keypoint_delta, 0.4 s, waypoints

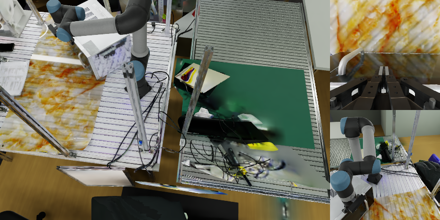R -604 1211 1107, 0 100 0, -64 0 77, 2. Camera 1472, 0 89 45, 100 0 0

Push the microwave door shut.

R480464474534500476483500538
